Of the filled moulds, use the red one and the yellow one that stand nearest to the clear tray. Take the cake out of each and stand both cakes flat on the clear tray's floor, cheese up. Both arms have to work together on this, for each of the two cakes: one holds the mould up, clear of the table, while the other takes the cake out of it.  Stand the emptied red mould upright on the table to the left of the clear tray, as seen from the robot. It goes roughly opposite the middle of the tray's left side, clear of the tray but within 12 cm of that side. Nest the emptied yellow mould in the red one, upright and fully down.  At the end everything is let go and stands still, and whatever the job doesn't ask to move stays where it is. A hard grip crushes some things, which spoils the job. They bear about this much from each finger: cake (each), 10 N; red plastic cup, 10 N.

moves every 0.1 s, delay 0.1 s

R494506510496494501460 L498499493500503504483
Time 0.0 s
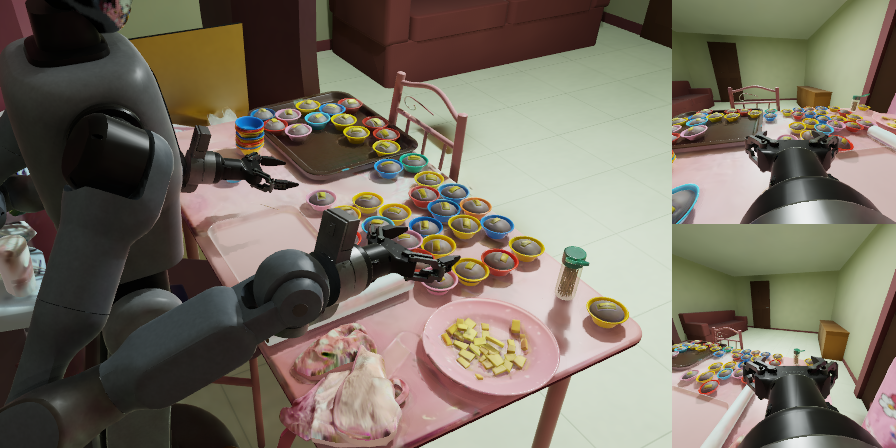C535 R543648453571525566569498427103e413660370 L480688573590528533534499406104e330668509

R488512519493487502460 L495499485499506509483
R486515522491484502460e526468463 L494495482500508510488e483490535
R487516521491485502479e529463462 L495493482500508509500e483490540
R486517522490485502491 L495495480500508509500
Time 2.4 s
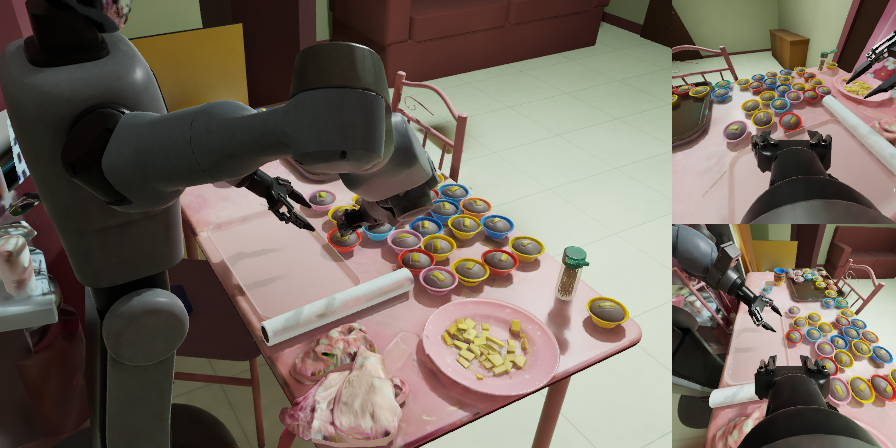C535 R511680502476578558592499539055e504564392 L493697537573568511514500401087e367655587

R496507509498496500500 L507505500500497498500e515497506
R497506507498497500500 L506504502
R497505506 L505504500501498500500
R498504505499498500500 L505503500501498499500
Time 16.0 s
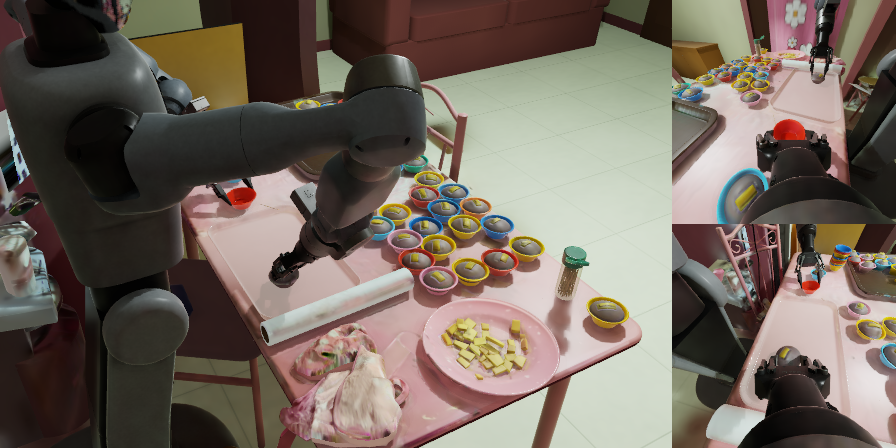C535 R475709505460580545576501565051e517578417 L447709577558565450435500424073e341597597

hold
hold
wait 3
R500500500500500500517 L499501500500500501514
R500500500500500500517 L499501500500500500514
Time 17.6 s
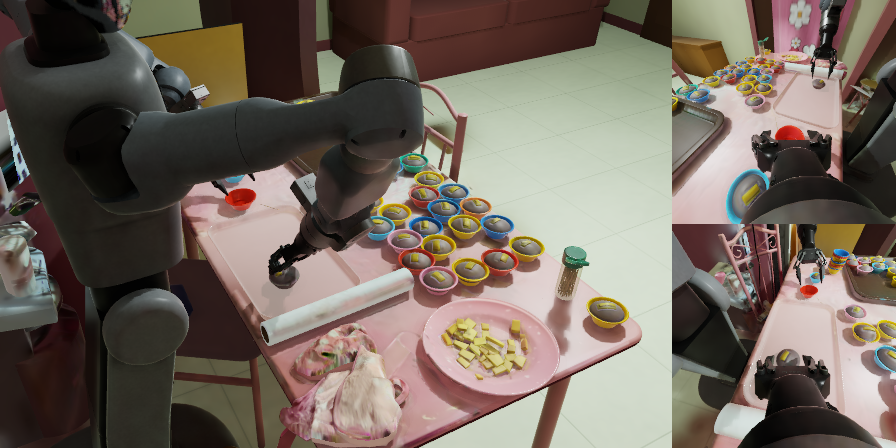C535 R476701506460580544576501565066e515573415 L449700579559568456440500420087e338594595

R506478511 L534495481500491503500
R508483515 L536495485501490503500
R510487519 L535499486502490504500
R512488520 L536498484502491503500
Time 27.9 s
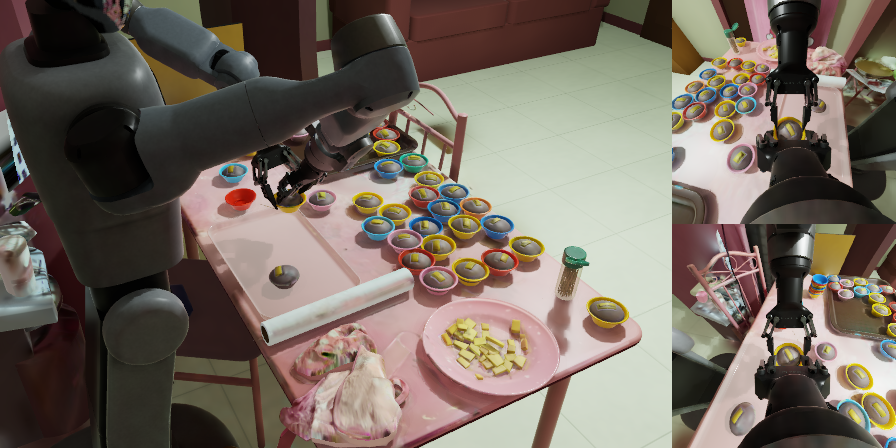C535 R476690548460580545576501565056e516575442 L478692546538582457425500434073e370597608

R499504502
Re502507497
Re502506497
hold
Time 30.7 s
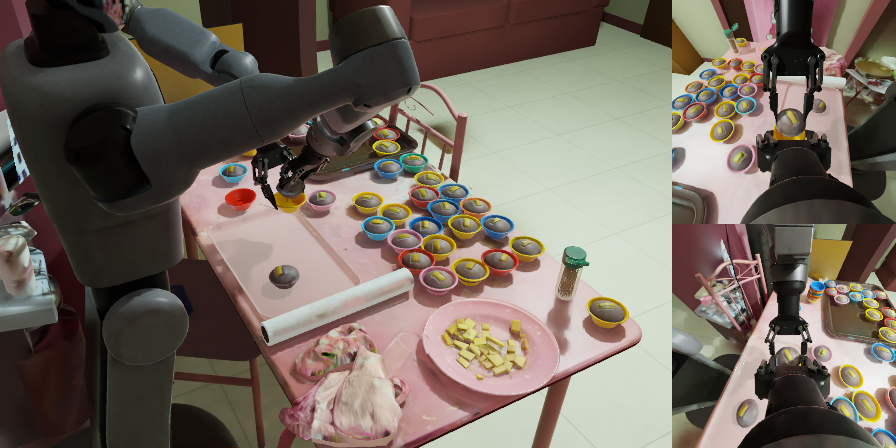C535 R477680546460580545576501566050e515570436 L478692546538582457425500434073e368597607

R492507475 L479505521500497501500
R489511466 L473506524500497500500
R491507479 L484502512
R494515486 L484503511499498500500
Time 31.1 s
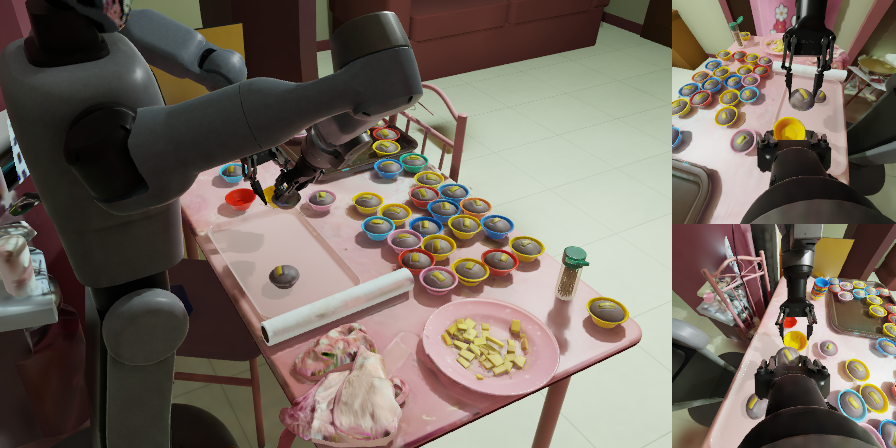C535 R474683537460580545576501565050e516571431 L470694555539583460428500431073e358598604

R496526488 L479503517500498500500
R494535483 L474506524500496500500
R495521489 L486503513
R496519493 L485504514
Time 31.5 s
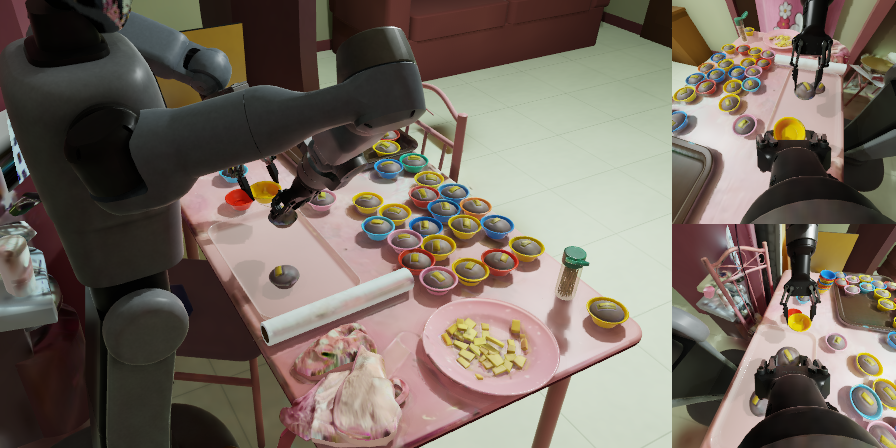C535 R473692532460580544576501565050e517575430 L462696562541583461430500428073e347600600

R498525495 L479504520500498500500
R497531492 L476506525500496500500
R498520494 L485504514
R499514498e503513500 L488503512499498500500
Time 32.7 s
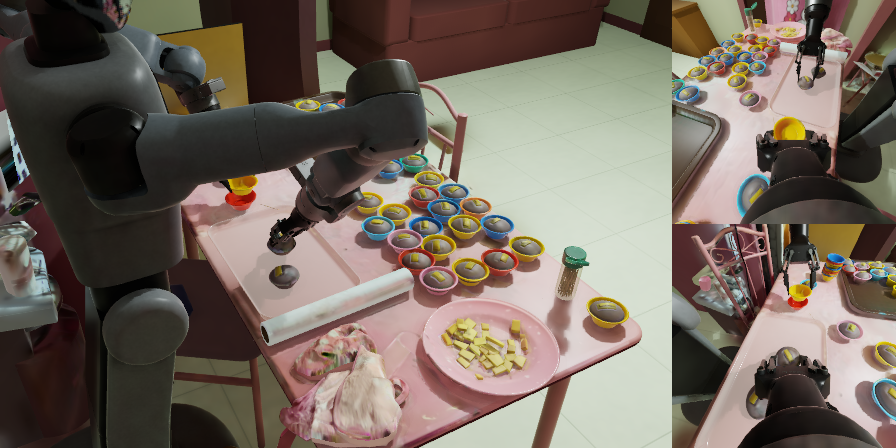C535 R472707531461580545576501565050e519585433 L448699576542583463434500425073e333602592

R499507499 L495501505e497495498
R499504499 L497501503e499495499
R500502499
hold
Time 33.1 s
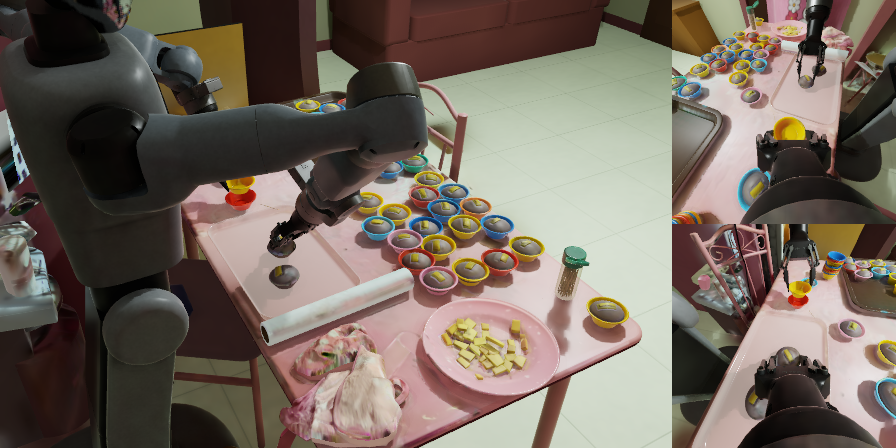C535 R472708530461580545576501565050e519586433 L446700578542583463435500424073e332601592

hold
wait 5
R499500500500500500517 L500508500
R499500500500500500517 L500517500
R502486497500500500513 L498520499
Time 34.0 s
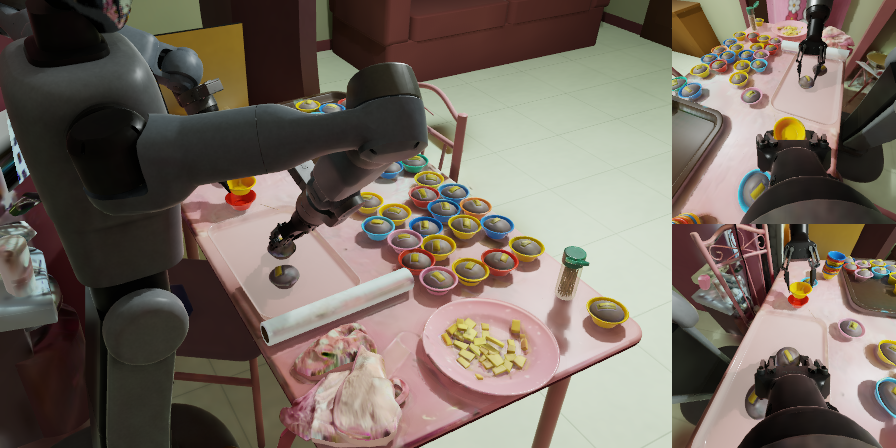C535 R472709530460580545576501565063e519585432 L447703578543582463434501425073e333601592

R504472495 L498517499
R506466496 L498514500
R503478499 L498510500
R504483497 L498505500
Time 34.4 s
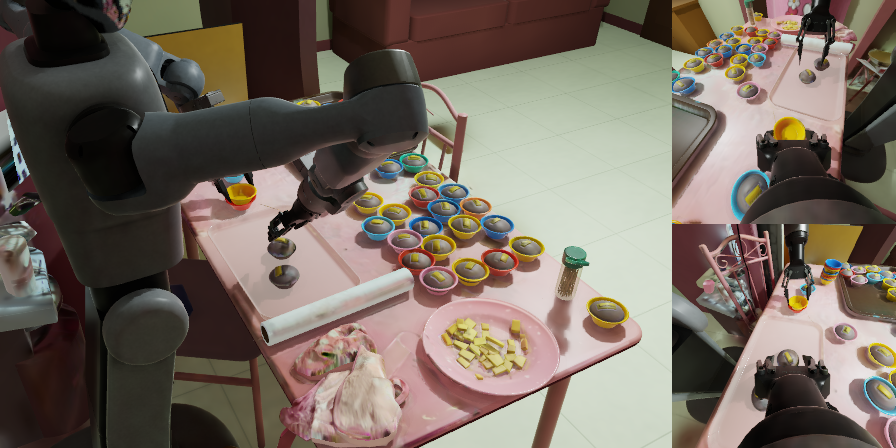C535 R474699529460580545575501566067e518579428 L447708578543583463434500424073e336601594

R505484495 L499502499
R506483496
R504487496
R503489497
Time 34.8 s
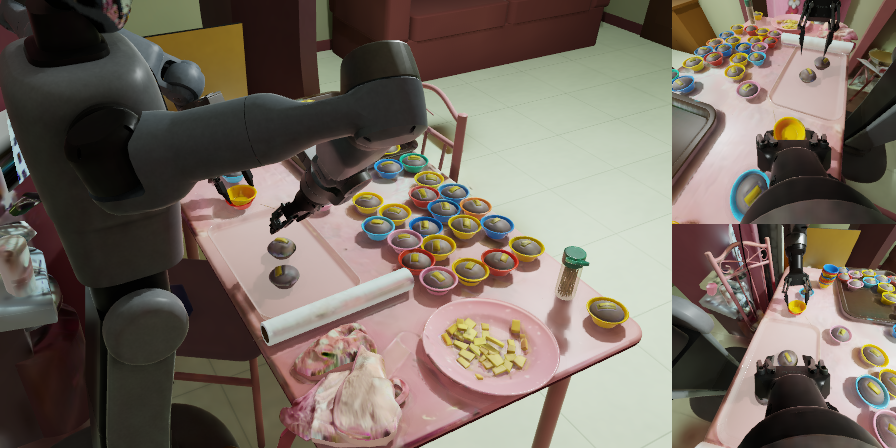C535 R475693527460580545575501566067e517576425 L447708578543583463435500424073e337601595

R503491498
R503491498
R503492498
R503492498
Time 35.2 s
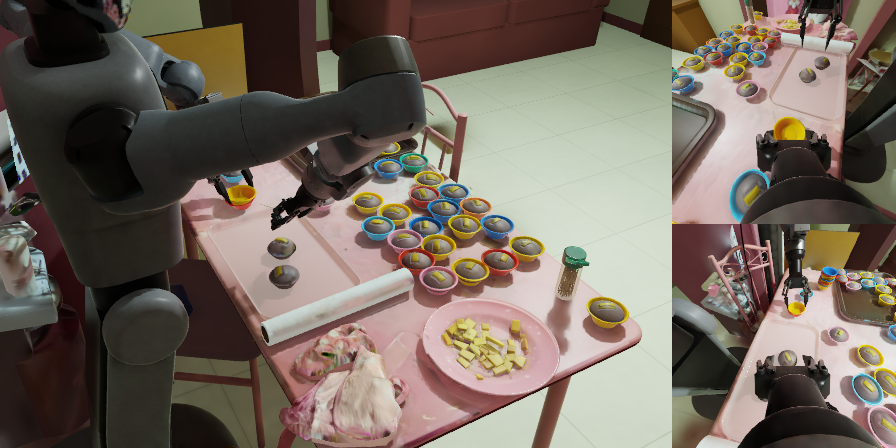C535 R476690526460580545575501566067e517574422 L446708577543583463435500424073e337601595

R502493498
R502495499
R501497500
hold
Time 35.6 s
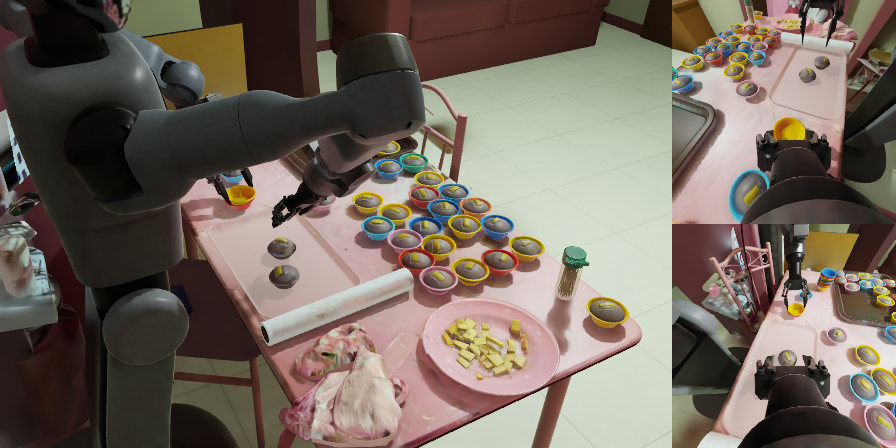C535 R476689525460580545575501566067e516573421 L446708577543583463435500424073e337601595

hold
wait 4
L500499500500499500514
L500499500500499500514
L500499500500500500511
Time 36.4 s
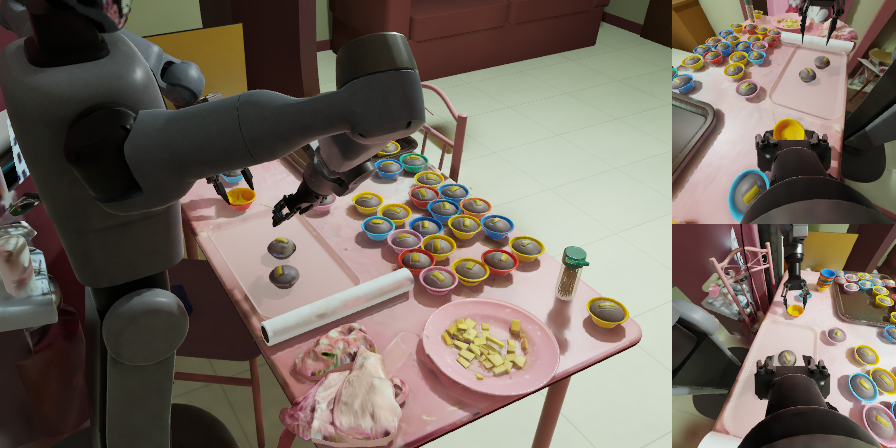C535 R477689525460580545576501565067e516573421 L446708577543583463435500424084e336601595

hold
hold
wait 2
L497479504
L493458507
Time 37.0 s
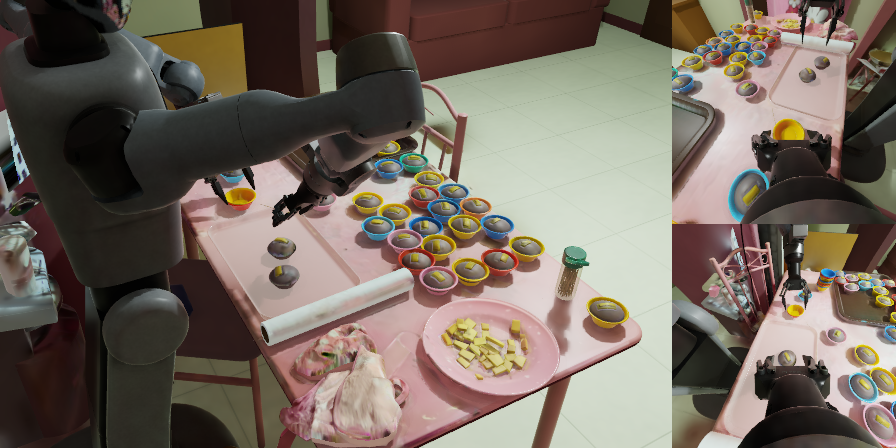C535 R477689525460580545576501565067e516573421 L445706578541583463435499424087e334601592

L492448511
L490449511
L494470507
L501490502e497496497
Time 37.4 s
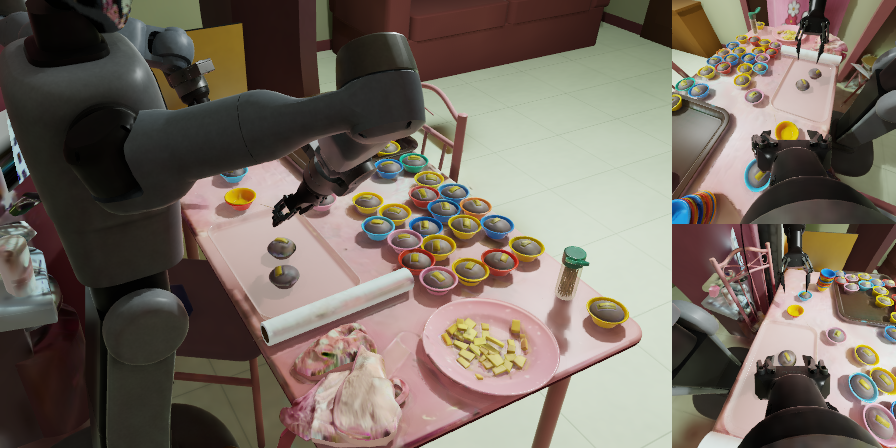C535 R477689525460580545576501565067e516573421 L441688582543583464435500424087e326602586

L500500498e500495501
hold
hold
hold
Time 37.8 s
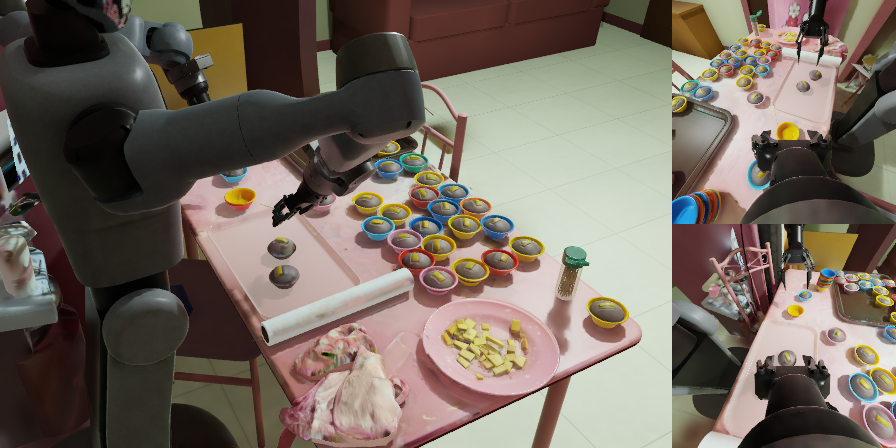C535 R477689525460580545576501565067e516573421 L441688582542583463435500424087e325602586

hold
hold
hold
hold
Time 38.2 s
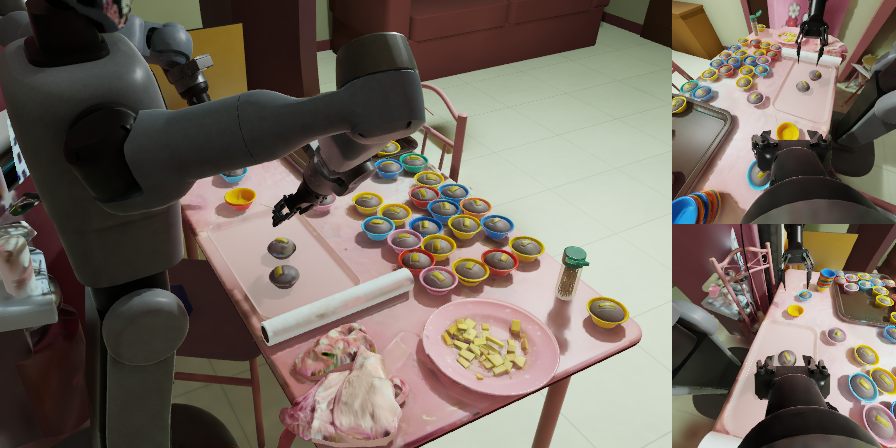C535 R477689525460580545576501565067e516573421 L441688582543583463435500424087e325602586

hold
hold
hold
hold
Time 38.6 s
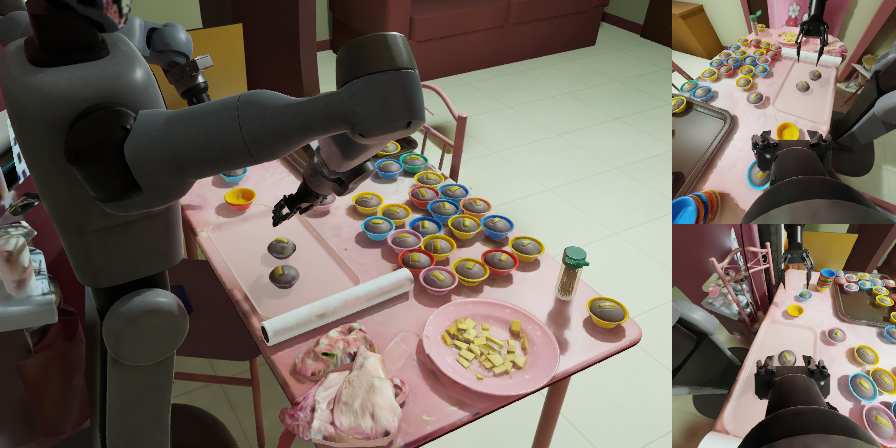C535 R477689525460580545576501565067e516573421 L441688582542583463435500424087e325602586

hold
hold
hold
hold
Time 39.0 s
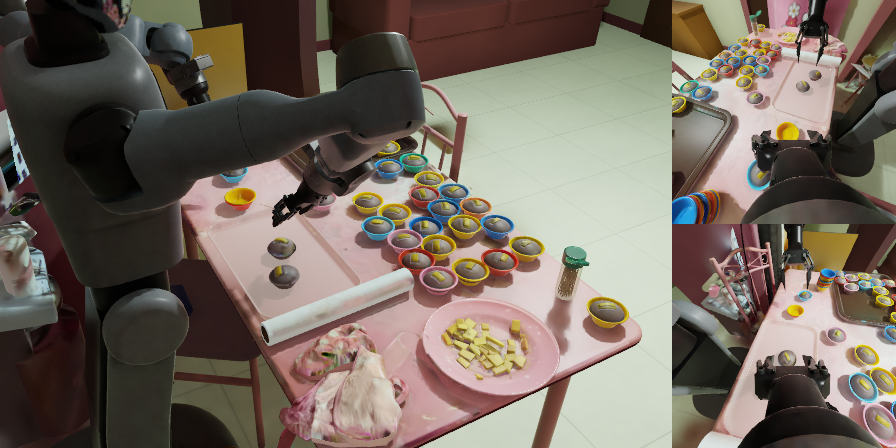C535 R477688525460580545576501565067e516573421 L441688582542583463435500424087e325602586

done
